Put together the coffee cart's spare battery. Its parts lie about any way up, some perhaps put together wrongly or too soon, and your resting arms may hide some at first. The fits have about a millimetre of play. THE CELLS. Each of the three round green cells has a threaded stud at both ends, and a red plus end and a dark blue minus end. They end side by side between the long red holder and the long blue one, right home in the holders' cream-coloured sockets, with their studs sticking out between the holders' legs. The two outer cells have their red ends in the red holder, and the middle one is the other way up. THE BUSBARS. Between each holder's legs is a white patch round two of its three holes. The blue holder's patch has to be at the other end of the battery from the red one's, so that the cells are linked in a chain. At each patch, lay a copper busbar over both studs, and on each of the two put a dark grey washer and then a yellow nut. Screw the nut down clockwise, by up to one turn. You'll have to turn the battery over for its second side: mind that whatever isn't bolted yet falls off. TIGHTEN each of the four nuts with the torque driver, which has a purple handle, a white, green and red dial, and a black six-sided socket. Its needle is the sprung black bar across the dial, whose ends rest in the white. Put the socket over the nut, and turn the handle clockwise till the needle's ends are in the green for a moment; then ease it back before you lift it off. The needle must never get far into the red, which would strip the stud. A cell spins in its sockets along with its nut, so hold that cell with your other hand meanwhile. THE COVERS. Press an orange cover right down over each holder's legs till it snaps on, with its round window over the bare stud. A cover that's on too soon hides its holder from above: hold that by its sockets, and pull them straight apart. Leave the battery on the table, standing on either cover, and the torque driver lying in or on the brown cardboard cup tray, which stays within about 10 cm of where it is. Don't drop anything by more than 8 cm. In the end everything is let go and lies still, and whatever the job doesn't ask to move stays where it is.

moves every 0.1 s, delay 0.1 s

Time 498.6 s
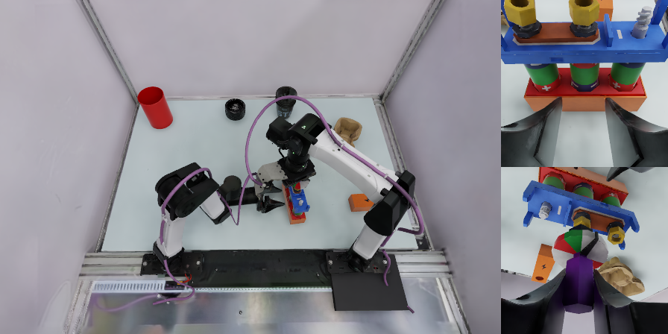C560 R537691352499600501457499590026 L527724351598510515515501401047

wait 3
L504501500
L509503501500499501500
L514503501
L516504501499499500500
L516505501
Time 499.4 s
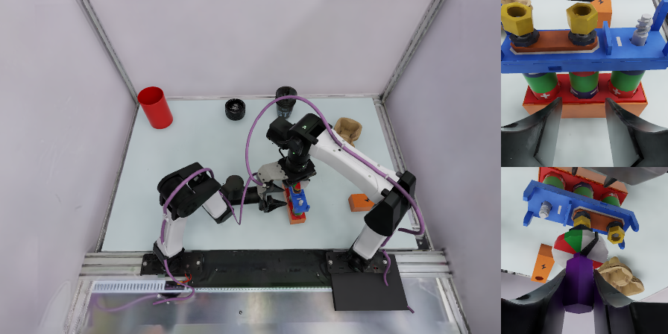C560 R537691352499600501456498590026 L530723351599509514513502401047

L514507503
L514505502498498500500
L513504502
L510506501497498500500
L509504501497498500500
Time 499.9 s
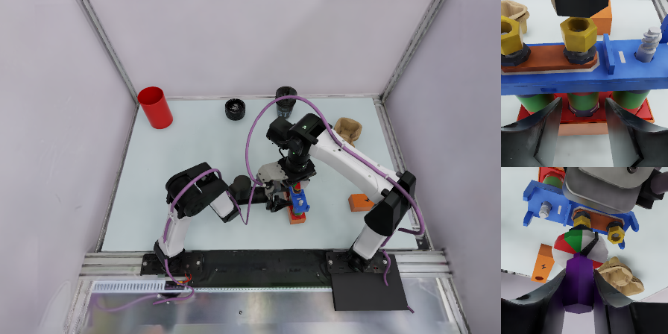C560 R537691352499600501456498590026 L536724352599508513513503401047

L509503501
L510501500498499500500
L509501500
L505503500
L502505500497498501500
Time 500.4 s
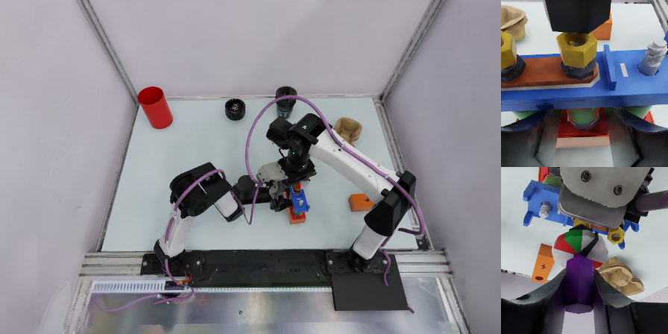C560 R537691352499600501456498590026 L539724352599506513512504401047

L501505499497498501500
L501505499497498501500
L501503499
L500503500
L499502501
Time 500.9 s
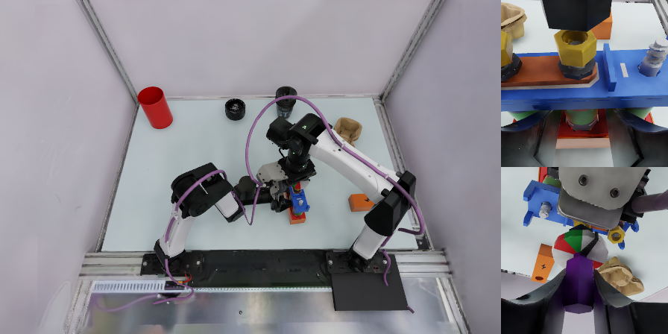C560 R537691352499600501456498590026 L540725352599507513513503401047

L499502501
hold
hold
hold
hold
L500501499500501501473
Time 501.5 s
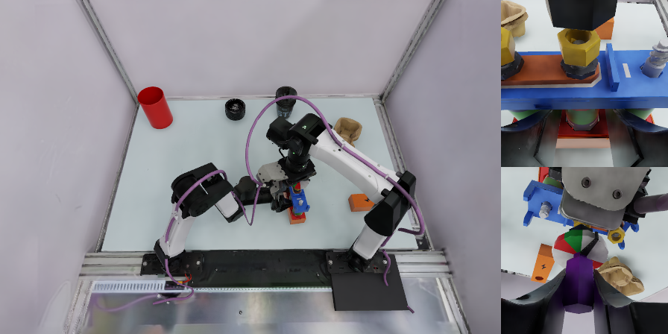C560 R537691352499600501456498590026 L539725352599507514514501401047

L500501499500501501473
L500501500501501500481
L500500500501500500485
L500500500501500500485
L500500500501500500485
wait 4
R499503500 L500501500
R499506500
R499507500
R500507500
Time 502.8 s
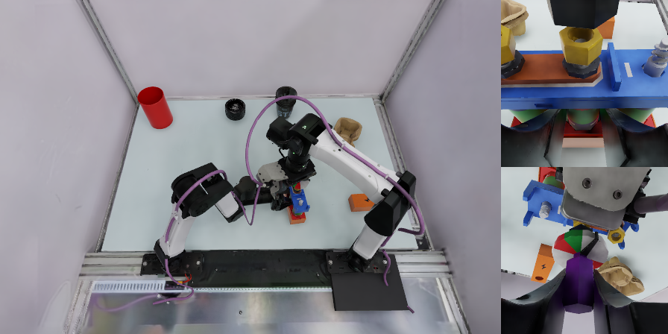C560 R537691352499600501456499590026 L539725353599507515515501401036

R499505501
R498503502
R498503502
R498503502
R499502501
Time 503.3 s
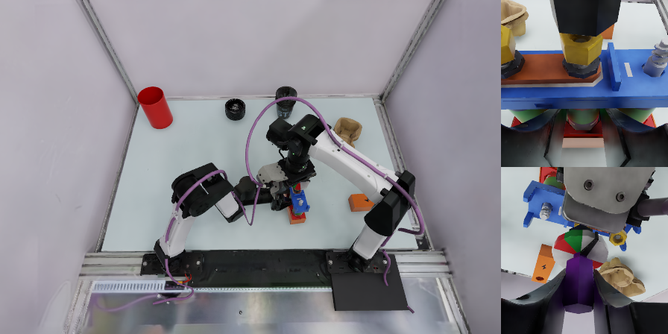C560 R537692352499600501456499590026 L539725353599507515515501401036

hold
hold
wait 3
R501501499
R500502499
R500503500
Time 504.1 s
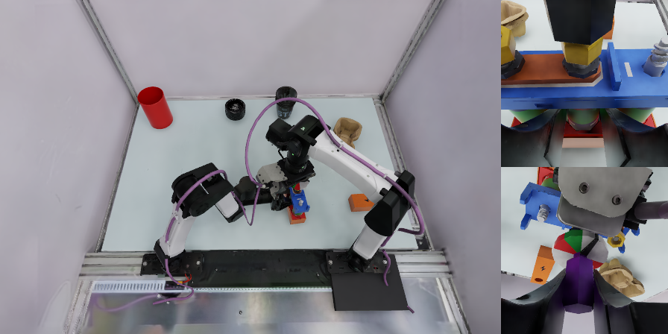C560 R537692352499600501456499590026 L539725352599507515514502401036

R500503500
R500504500
R500504500
R499503501
R499503501
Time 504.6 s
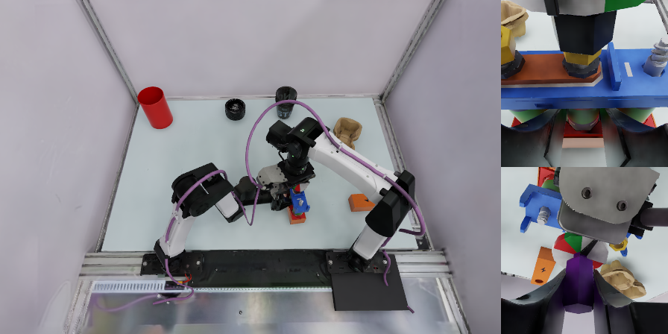C560 R537694352499600501456499590026 L539725352599507515514502401036

R499503501
R499503500
R499503501
R499503501
R499502500
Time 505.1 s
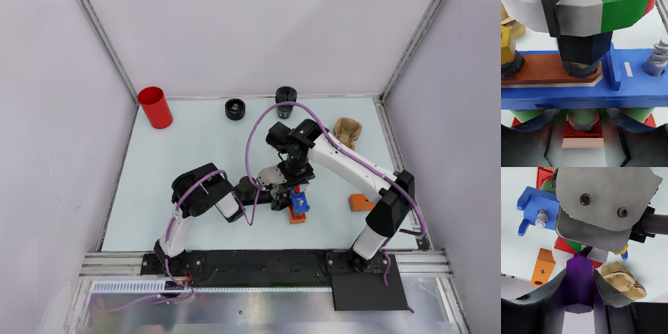C560 R537696352499600501456499590026 L539725352599507515514502401036

hold
hold
hold
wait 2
R500500496499518500490
R500501492499535499490
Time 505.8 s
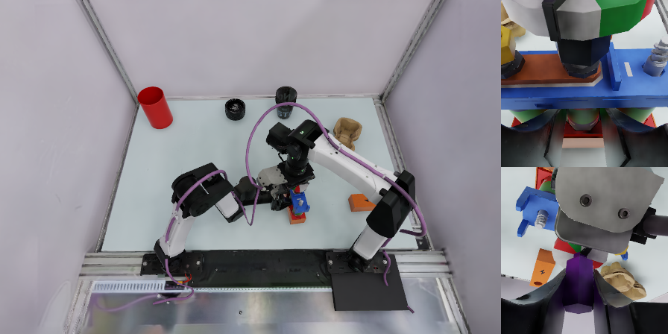C560 R537696352499600501457499590026 L539725352599507515514502401036

R499501493498553499490
R497501495498564499490
R496501496496566500490
R495502496495564500490
R494503496495561502490
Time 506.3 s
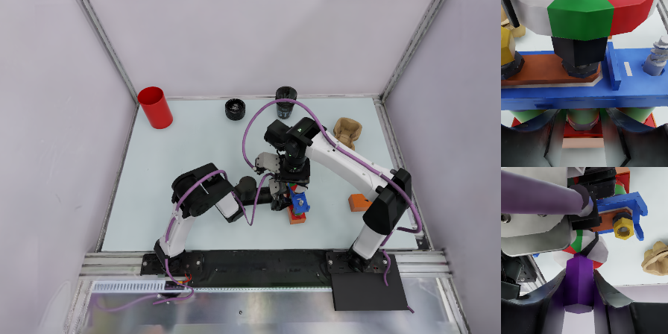C560 R537696351500600504507496600026 L540725352599507514514503401036

R494502497496559502490
R493502498496558502490
R492502499496557502490
R491502500496557502490
R491502501496557502490
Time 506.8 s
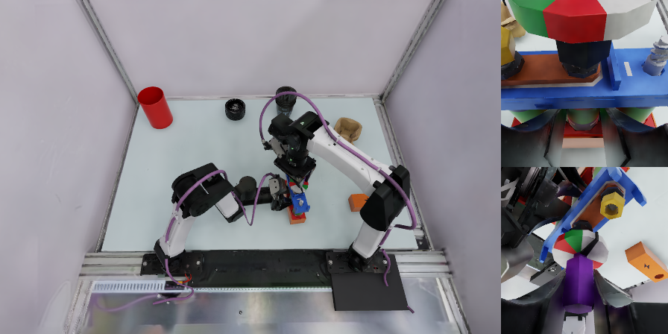C560 R537697351501600504574497568026 L540725352599507514514503401036

R491502502496557502490
R490502503496557502490
R491503503496558503490
R491503504497558503490
R492503504497558503490
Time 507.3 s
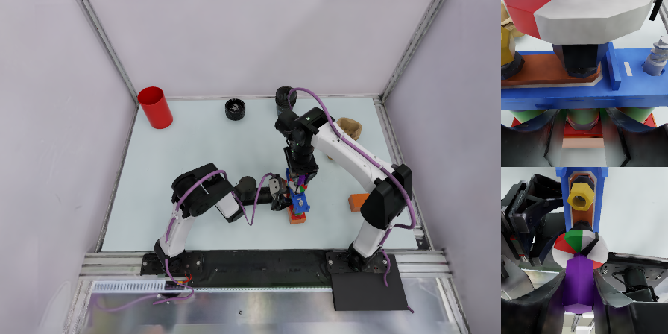C560 R537697351502600502600498508026 L540725352599507514514503401036

R492502504498558503490
R493502505499558504490
R493502505499558504490
R494502506499558504490
R495502507499558503490
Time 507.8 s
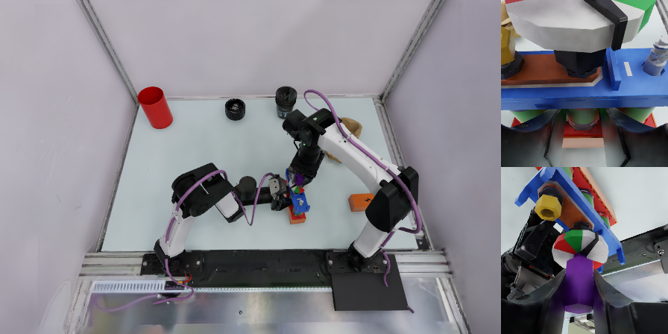C560 R537697351502600501587499451026 L540725352599507514514502401036

R496502506499552503490
R498502504499546503490
R499502502499533503490
R500502500498522502490
R499502501498513501490
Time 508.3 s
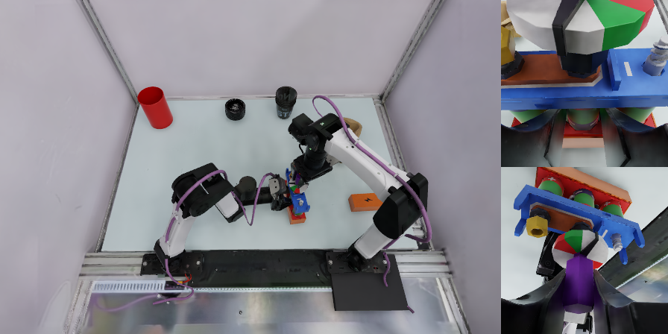C560 R537698351501600502544501410026 L540725352599507514514502401036

R499502502498508501490
R499502501498505501490
R499502501499503501490
R499502501
R499502501
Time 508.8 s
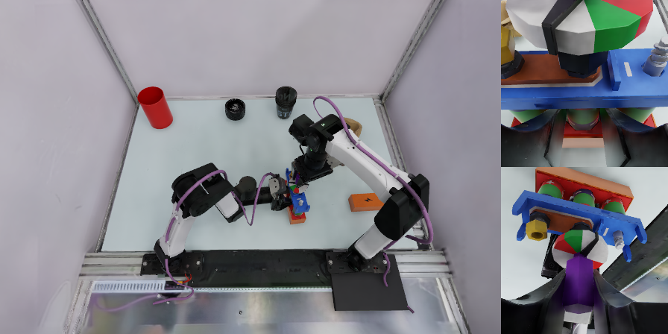C560 R537698351501600502537501407026 L540725352599507515515502401036

R499501501
hold
hold
hold
hold
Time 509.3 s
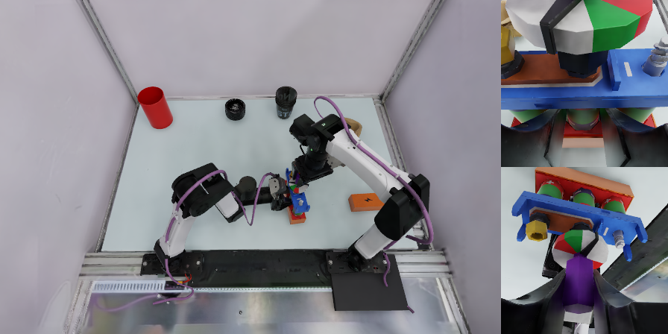C560 R537698351500600501536501407026 L540725352599507515515502401036

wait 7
R501495497498500499490
R503490495497500498490
R503484495497499499490
R503478495
R503477495500485500490
R503479495501471500490
R506487495502453498490
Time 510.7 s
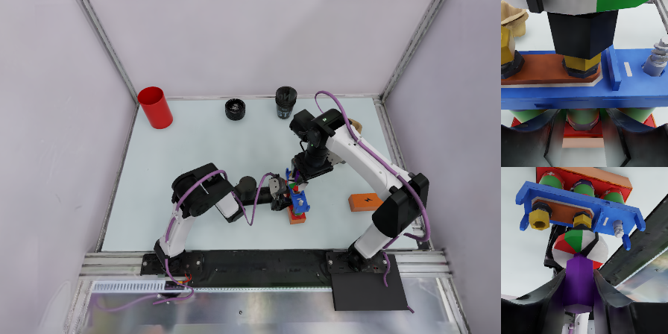C560 R536693351498600500540500408026 L540725352599507515515502401036

R510493495501440497490
R511496495501432496490
R512495497502428496490
R512494498502426497490
R512493498503424497490
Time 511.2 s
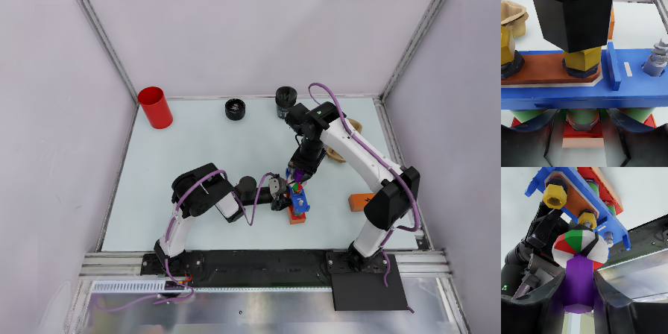C560 R536692352497600499587502451026 L540725352599507515515502401036

R511493499503423497490
R509494499503422497490
R508494500503422497490
R508494502503422497490
R507493503503422497490
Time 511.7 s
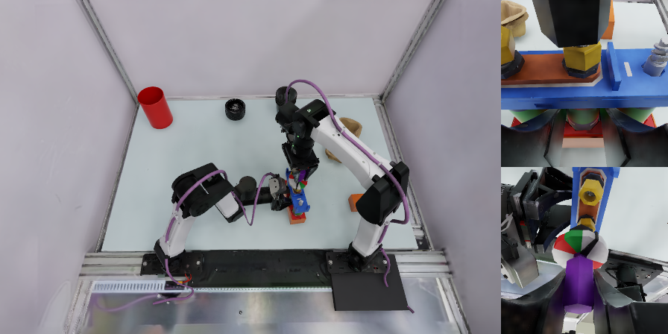C560 R536692352498600499594503534026 L540725352599507515515502401036

R506492505504422497490
R505492505504422497490
R504493506504422497490
R503493505504423497490
R503492504504423498490
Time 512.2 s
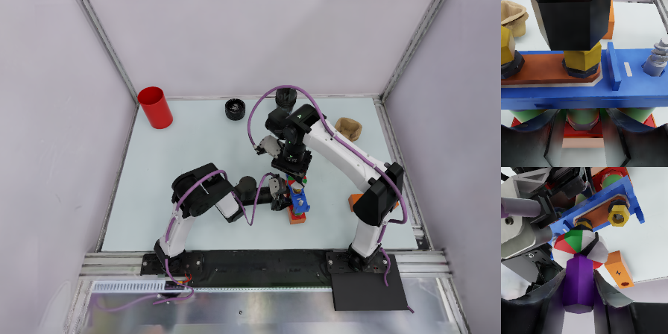C560 R536692353498600499542502591026 L540725352599507515515502401036

R505492501504431498490
R506490499504438499490
R506487498505453500490
R505487498505466500490
R505489498505478500490
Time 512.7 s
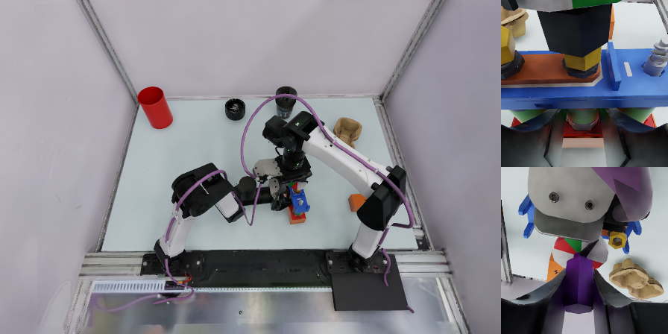C560 R536693353500600497466503594026 L540725352599507515515502401036

R505491499504486499490
R505491499504491499490
R504490499504493499490
R504490499504495499490
R504491499504496500490
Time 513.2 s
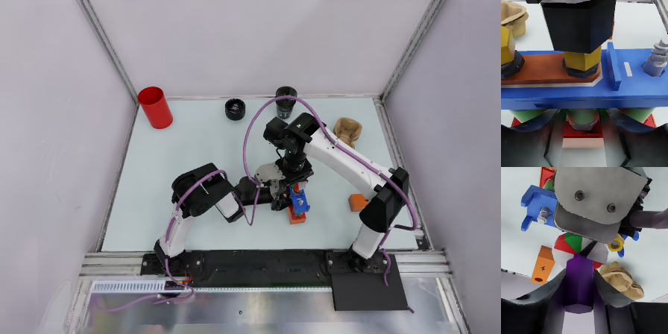C560 R536693353500600498454502589026 L540725352599507515515502401036

R504492499503498500490
R504496499
R503500499
R502502499
R501503499
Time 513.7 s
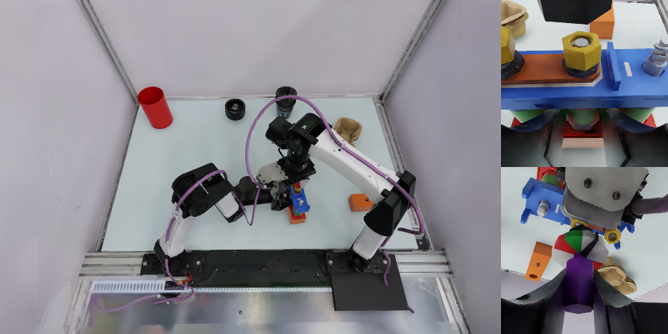C560 R536690353499600502452498588026 L540725352599507515515502401036

R501503499
R500503499
R500503499
R500502500
R499502500
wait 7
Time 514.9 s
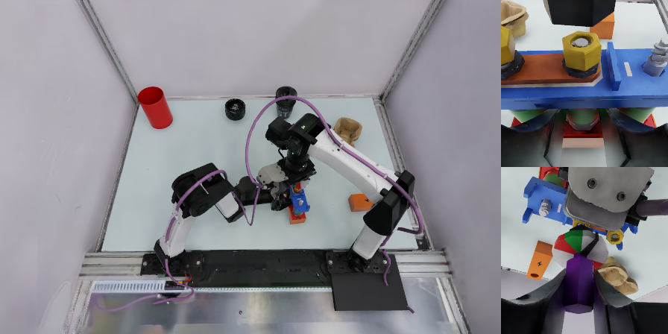C560 R537690352500600501452499588026 L540725352599507515515502401036

hold
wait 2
R500501500500504500490
R501503500500508500490
R501505500500512500490
R502507500500514500490
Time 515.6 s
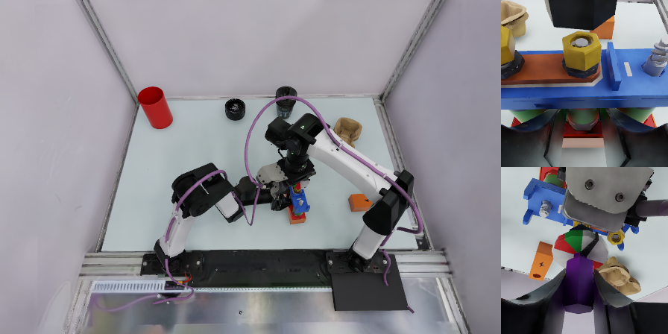C560 R537691352500600501455500589026 L540725352599507515515502401036

R502509500500515500490
R502511501500516501490
R500508502501512501490
R499506504502508502490
R498503504502505502490
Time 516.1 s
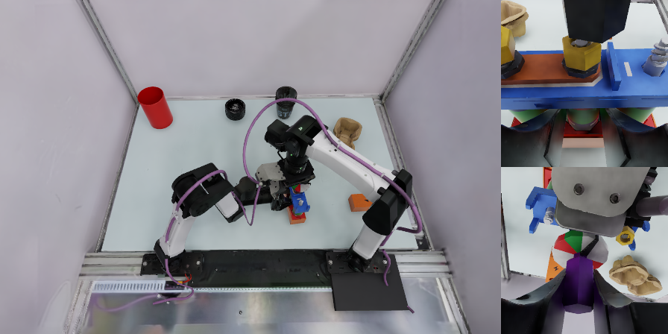C560 R538693351502600499467501595026 L540725352599507515515502401036

R499503504501503501490
R499502504501502501490
R499502504
R499502504
R499502503
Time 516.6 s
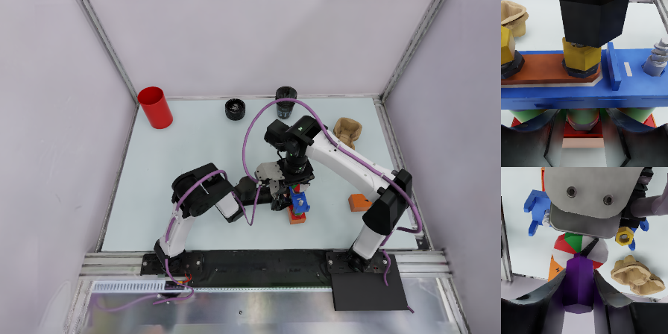C560 R537693351501600500470500595026 L540725352599507515515502401036

R500502502
R501501501
hold
hold
hold
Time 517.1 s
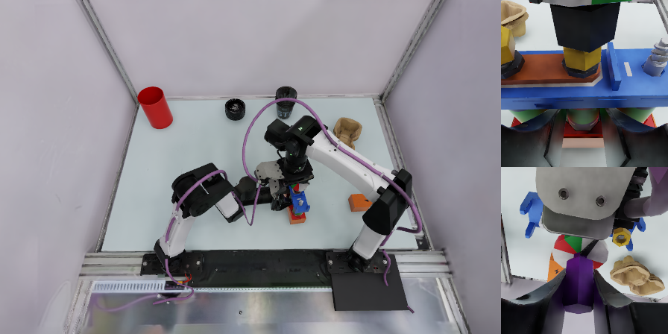C560 R537694352500600501470499596026 L540725352599507515515502401036

hold
R501501500
R501501501
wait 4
R500501500
R500503500
R500504500
